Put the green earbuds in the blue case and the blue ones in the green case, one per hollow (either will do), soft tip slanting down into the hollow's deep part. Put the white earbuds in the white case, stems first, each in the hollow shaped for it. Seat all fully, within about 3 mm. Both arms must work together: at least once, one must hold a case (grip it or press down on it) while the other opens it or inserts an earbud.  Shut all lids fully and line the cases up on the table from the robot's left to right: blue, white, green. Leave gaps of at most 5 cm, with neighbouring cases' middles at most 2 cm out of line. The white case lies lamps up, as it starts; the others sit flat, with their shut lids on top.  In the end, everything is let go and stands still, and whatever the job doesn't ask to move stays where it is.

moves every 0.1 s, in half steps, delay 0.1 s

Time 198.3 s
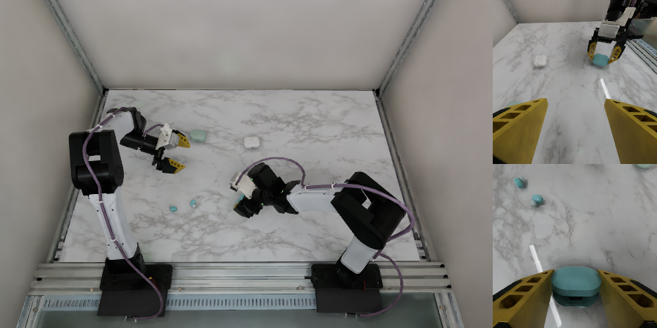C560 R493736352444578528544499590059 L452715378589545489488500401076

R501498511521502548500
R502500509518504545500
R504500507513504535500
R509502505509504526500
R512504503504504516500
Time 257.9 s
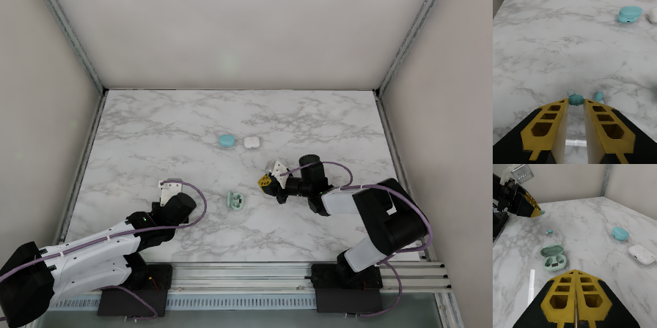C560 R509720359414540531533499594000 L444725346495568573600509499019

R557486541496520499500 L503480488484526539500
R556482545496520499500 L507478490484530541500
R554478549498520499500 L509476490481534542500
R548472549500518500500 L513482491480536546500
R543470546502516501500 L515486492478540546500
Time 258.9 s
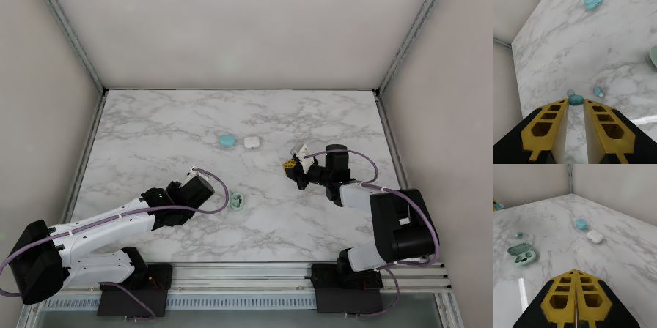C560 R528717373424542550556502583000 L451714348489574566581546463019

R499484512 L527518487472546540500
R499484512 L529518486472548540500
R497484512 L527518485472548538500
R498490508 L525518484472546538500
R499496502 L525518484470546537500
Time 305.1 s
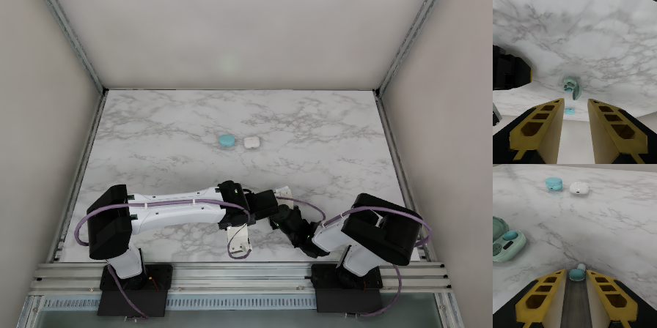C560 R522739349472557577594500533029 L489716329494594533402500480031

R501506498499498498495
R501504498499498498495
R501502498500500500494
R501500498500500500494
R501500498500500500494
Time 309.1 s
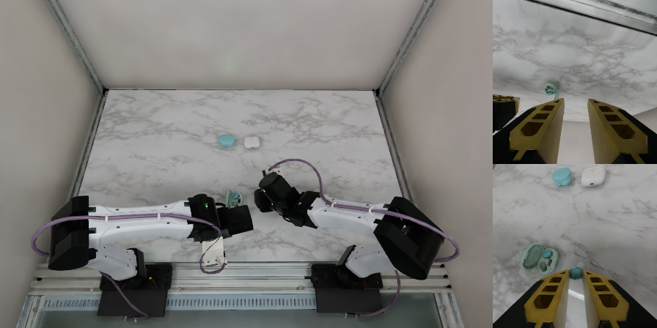C560 R510727351464578552593526524019 L474715320494594533402500481031

R482530470432510511500 L483502493
R480528469434510512500 L483502493
R482528468432512511500 L483502493
R481526463432510511500 L487502494
R479524465432510511500 L493500496
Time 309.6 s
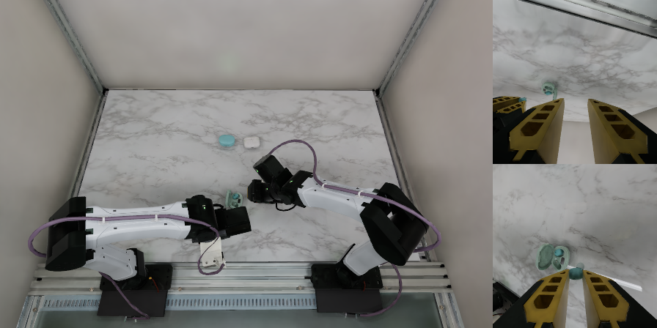C560 R505727352459586531591539511019 L473715320493594533402500480031

R479522465432510511500 L497502497
R479522465432510511500
R480520463432512511500
R482518461434510512500
R490518464443510509500
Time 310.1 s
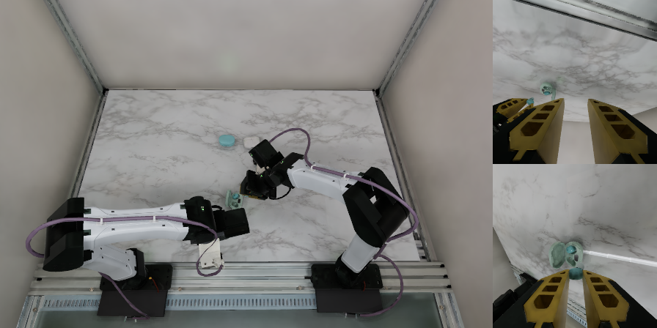C560 R498727351451587504587549493019 L472716319493594533402500480031

R494516465448508506500
R495516467451508504500
R494516471455508504500
R495516474455508504500
R498516472455508504500
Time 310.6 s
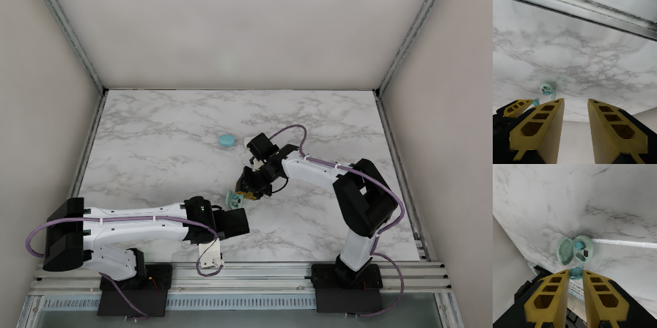C560 R494726350446583490583552482019 L472716319493594533402500480031

R499516475460508503500
R503518476462506501500
R505518474469506499500
R507518477471506498500
R509518478476506497500
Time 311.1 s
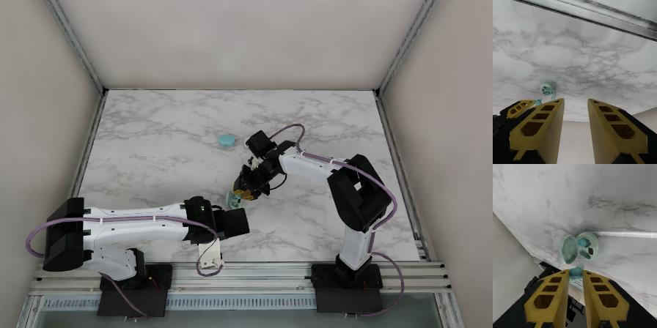C560 R492726349443580483581553475019 L472716319493594533402500480031

R511518478476504495500
R511520478476504495500
R509518482480504496500
R508510488486504498500
R504504493494502498500
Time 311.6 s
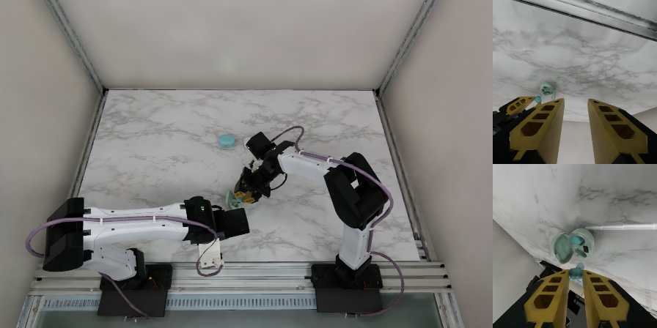C560 R493728347443579477581550470019 L472716319493594533402500480031

R502502494
R503504497
R501502498
R501502498
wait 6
R497514497
R493524496502500501500
R491530495
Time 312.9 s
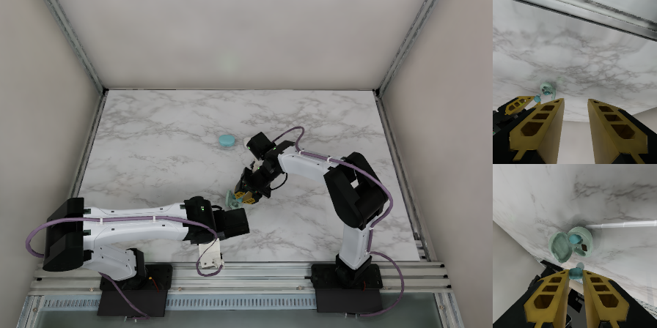C560 R493728347443579476581549468019 L472716319493594533402500480031

R487532496
R482526503508500502500
R480522505510500503500
R481520507510500503500
R483520508508500502500
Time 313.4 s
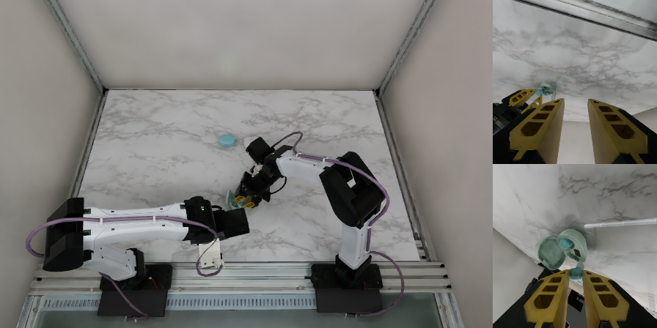C560 R493733345444579475581547466019 L472716319493594533402500480031

R485518508508498502500
R490514505506498502500
R491510504506498502500
R491508504506498502500
R491508504506498502514
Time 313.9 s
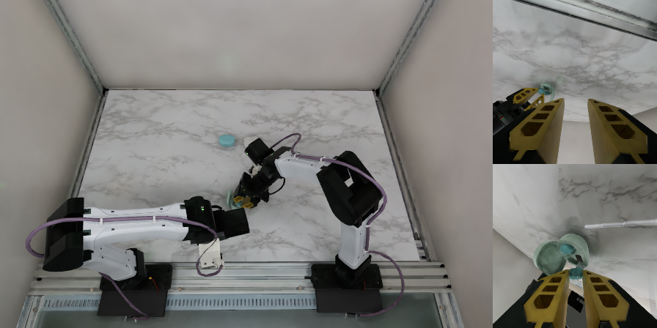C560 R492734345444579476581548466019 L472716319493594533402500480031

R491508504506498502506
R493508502
R495504503
R498502501
hold
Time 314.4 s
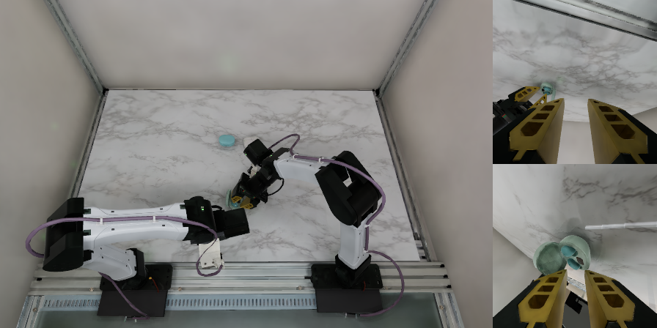C560 R491735346443579477581549468026 L472716319493594533402500480031

hold
R504490499
R506478500
R509466498
R511456499
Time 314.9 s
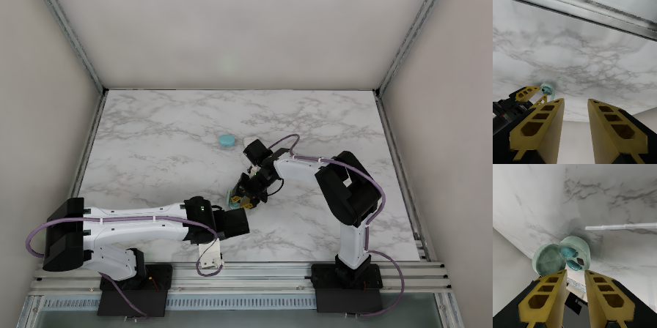C560 R491735346443579477581549468026 L472716319493594533402500480031

R513444500
R514432502
R508434507
R504440509505500506500
R504452507505500504500
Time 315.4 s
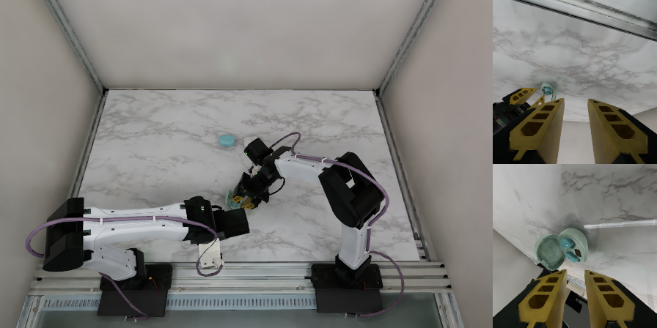C560 R492733345445580476582547467026 L472716319493594533402500480031

R504456507505500504500
R504456507505500506500
R504456509505500506500
R500460508505500506500
R500474506
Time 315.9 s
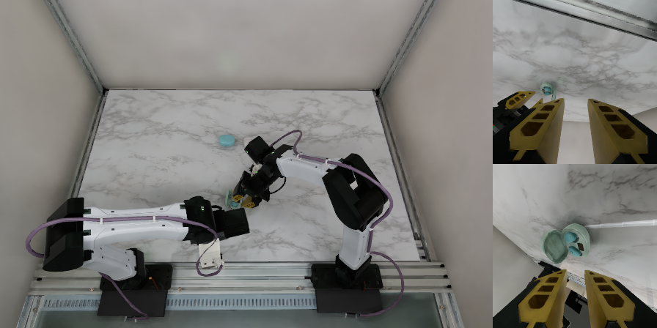C560 R492730344445580476582547468026 L472716319493594533402500480031

R504492501
R505502497
R501502498
hold
hold
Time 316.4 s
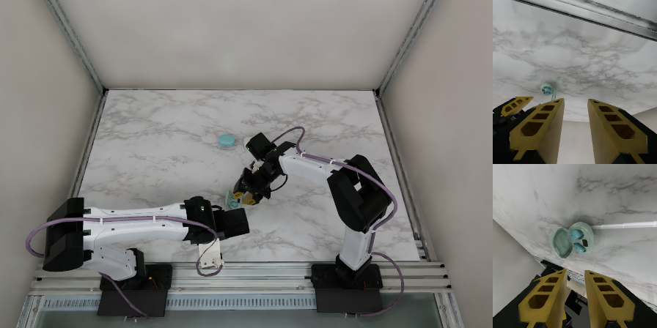C560 R493726346443579478581549468026 L472716319493594533402500480031

hold
R496502499502490499540
R496502501505482497540
R491502502510468495533
R491510502513460491511
R497526497513454485506
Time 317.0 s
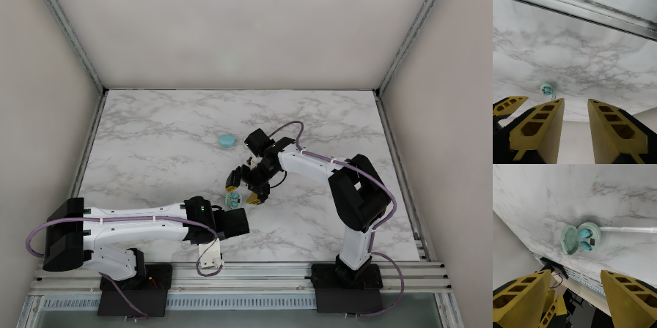C560 R491723348444580478582552478072 L472716319493594533402500480031

R503532490514450481500
R502534486514446479500
R503532484516444480500
R504532485517444478500
R506534485515444477500
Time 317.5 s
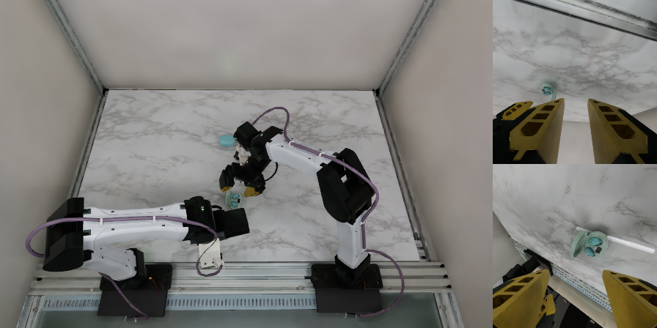C560 R489722349454585473586550509075 L472716319493594533402500480031

R506534487516446475500
R507534490516446475500
R510534488516446475500
R509534490516444475500
R509534490516444475500
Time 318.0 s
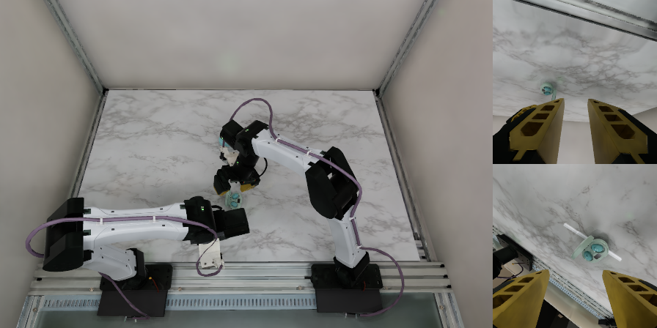C560 R487722350467590473582542538075 L472716319493594533402500480031

R509534492517444476500
R511534491517446476500
R510532493517446476500
R510532495518446474500
R507532498518446474500
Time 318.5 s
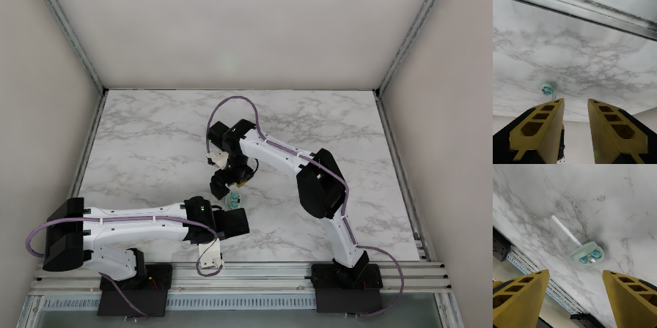C560 R485722350480595477568530567075 L472716319493594533402500480031

R507534496516446473500
R509534498516446473500
R511534499518446474500
R511532499518446474500
R509530498517450476500
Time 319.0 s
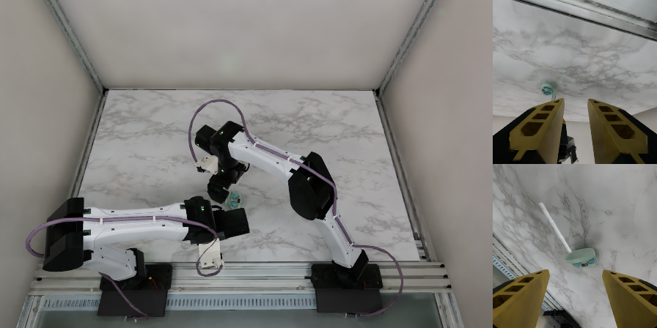C560 R483722351494599486543515589075 L472716319493594533402500480031

R506530502516452475500
R508532502513460477500
R508532502512466479500
R511532499510474480500
R509532498508478481500
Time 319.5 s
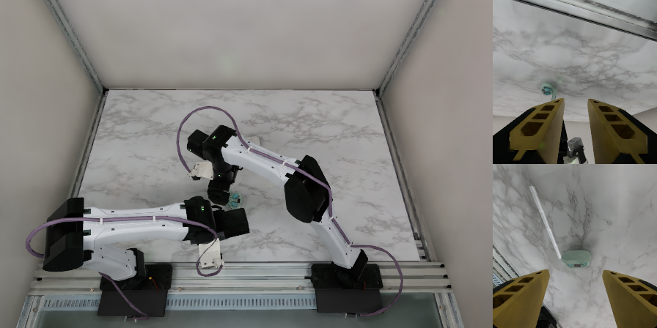C560 R482722352501600495521505598075 L472716319493594533402500480031

R509532496505486483500
R507532496503490484500
R507532496503494484500
R508532494502494486500
R506532493500496485500
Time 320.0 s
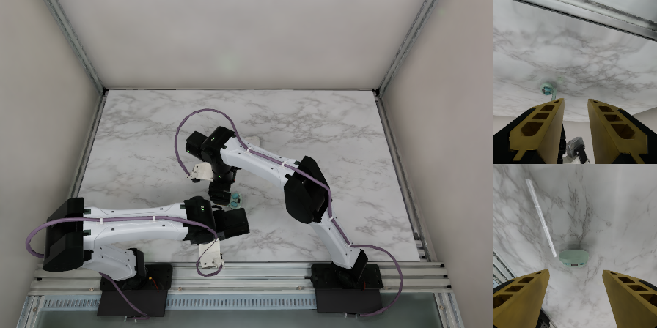C560 R482722352503600498515502599075 L472716319493594533402500480031

R506528493500496487500
R506518495498498491500
R504504499
R502494501
R499494502
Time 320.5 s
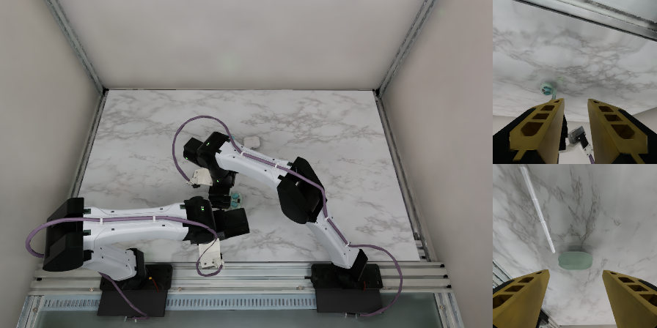C560 R483727351509600498513501599075 L472716319493594533402500480031

R499494502
hold
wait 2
R500514500
R501530498
R502542499501502502500
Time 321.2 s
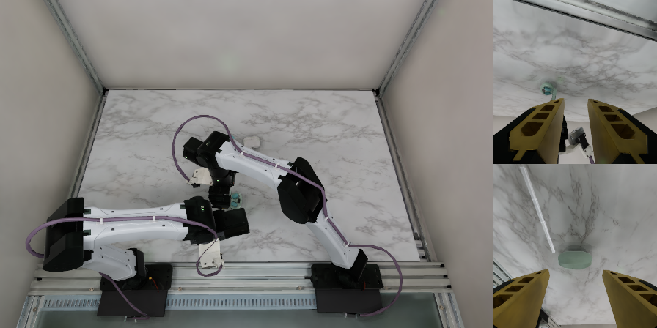C560 R483726352509600498513501599075 L472716319493594533402500480031

R500548500
R492540506504502507500
R485528510507502510500
R485524510505502510495
R487522509505502510495
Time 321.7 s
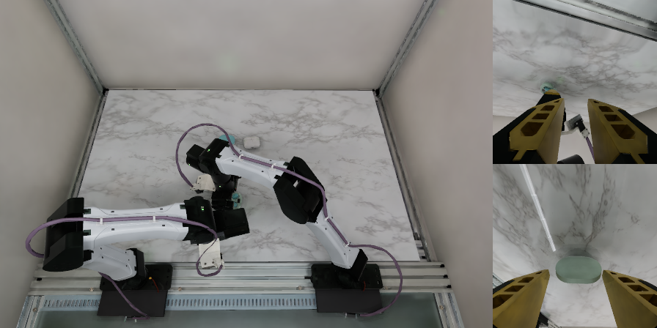C560 R485734350512599496513502599074 L472716319493594533402500480031

R487514509506502508494
R490512507504502507495
R490506507504502507500
R490506505504502507500
R492506506502502507500
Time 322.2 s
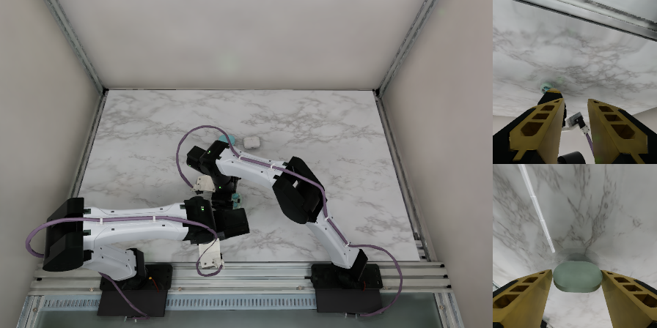C560 R485736350511599497513502599067 L472716319493594533402500480031

R493506504503502505500
R493500504503502505500
R494498505
R497498503501502502495
R498496501501502502495
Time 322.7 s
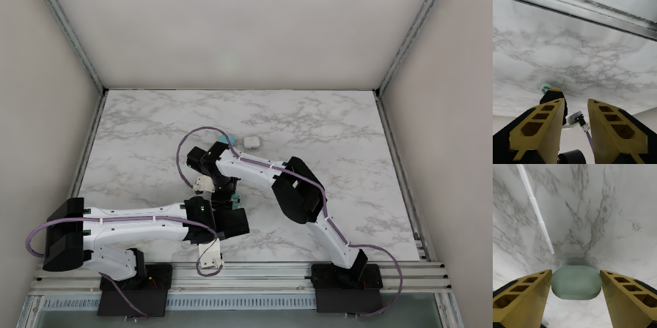C560 R484737351509600498513501599066 L472716319493594533402500480031

R499494502501502502494
R500494500501502502494
R499492502502502501494
R499490502501502502494
R499490502501502502495
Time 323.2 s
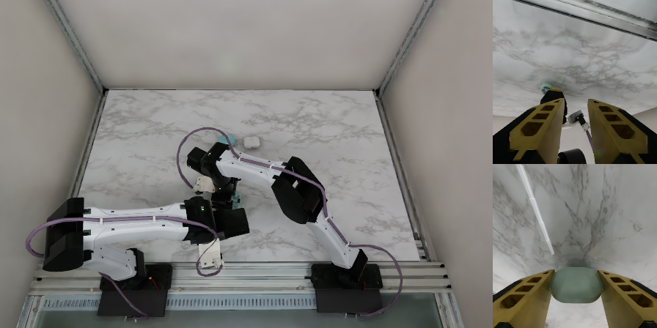C560 R484738351509600498513501599059 L472716319493594533402500480031

R499490502501500502495
R499492502502500509507
R500494500502500515500
R500496500502500528500
R493496502505498541500
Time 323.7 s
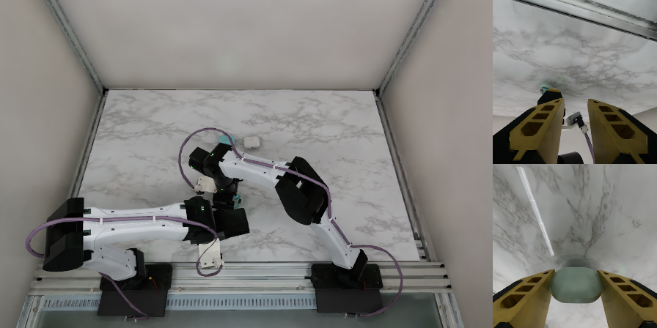C560 R485737350507600499513500599059 L472716319493594533402500480031

R487496509506498552500
R477496514508496559500
R468496518511494564500
R464498517510492565500
R462496516512492566500
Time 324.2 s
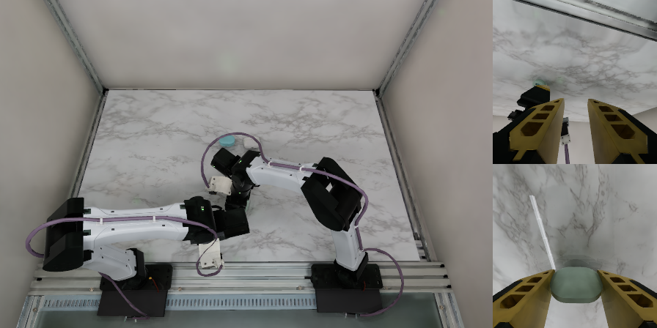C560 R490736348481598502517501599059 L472716319493594533402500480031

R460494517512492566500
R461492518514490567500
R464490517514490567500
R466490515514490567500
R466490515514490567500
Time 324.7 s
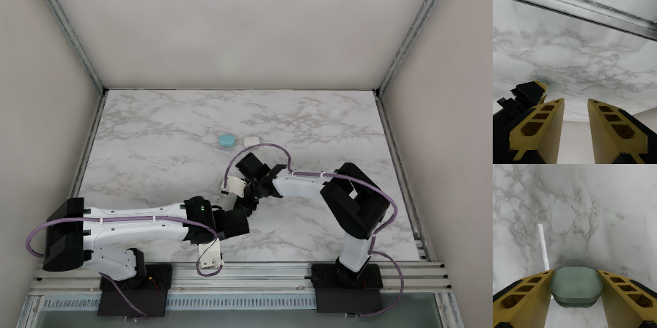C560 R490737349449586507517502598059 L472716319493594533402500480031

R469492514515490565500
R472494511514492560500
R477496506511494555500
R480498505508494550500
R480500505507494542500
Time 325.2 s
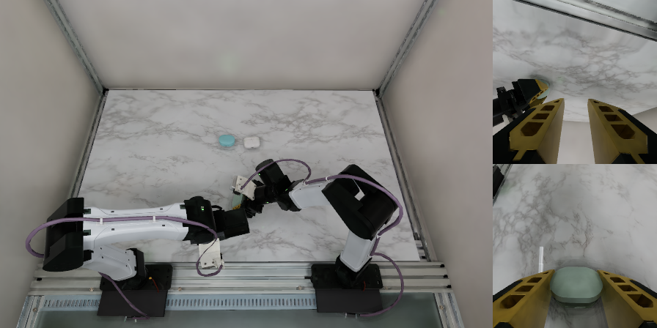C560 R489736350423563512516500599059 L472716319493594533402500480031

R482500503505494533500
R487502502502494521500
R489504501500494515500
R491506502499494510521
R492506500500494508521
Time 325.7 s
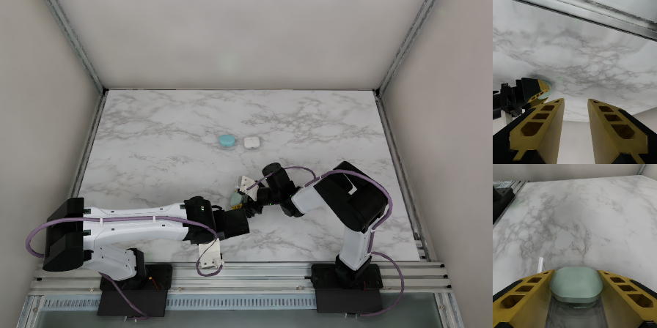C560 R487736350415552513515500599059 L472716319493594533402500480031

R492508500500496506513
R494508498
R496500501
hold
R506484500
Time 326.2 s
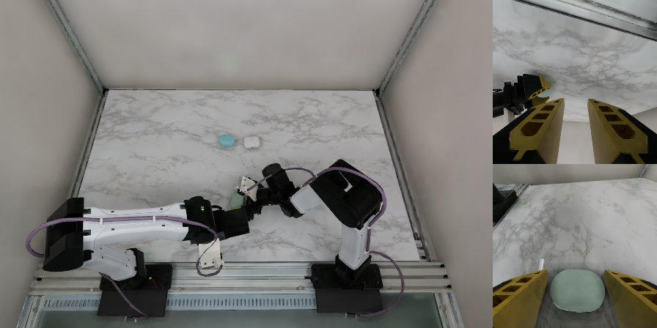C560 R487736350414549511513501599079 L472716319493594533402500480031

R515472498
R522458496
R523444494
R517458492
R514482489
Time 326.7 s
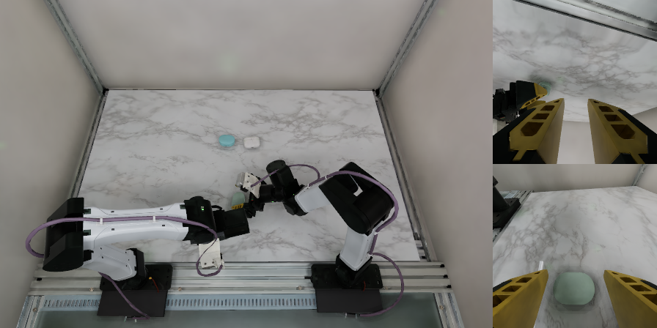C560 R488730351412546513514500599079 L472716319493594533402500480031

R512502489496498493500
R509502490498498493500
R509500492500498494500
R507498492
R506496493
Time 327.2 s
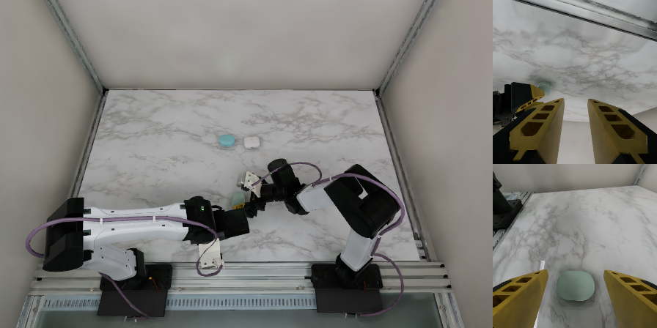C560 R489729350413547511514501599079 L472716319493594533402500480031

R503496497
hold
hold
hold
hold
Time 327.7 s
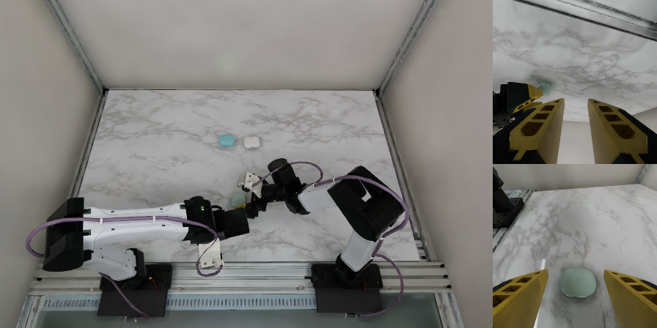C560 R490729350413549511513501599079 L472716319493594533402500480031

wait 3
R501498504
R501498504
hold
hold
R499498502498500491500
R502500501497500482500
R503498503496502470500
R503496505495502461500
R505502497493500452500
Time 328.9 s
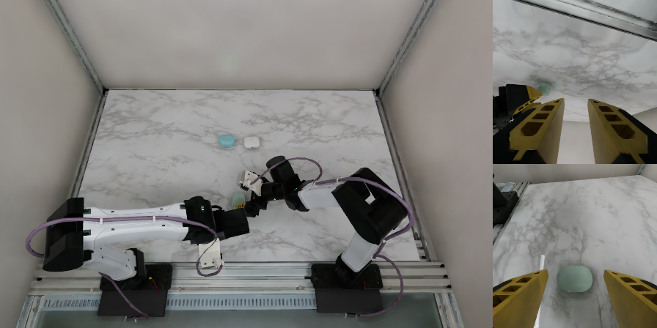C560 R491728351418556512515500599079 L472716319493594533402500480031

R512512489489500445500
R519522485486502440500
R524524482484502439500
R528524483484502439500
R530532482483502437500
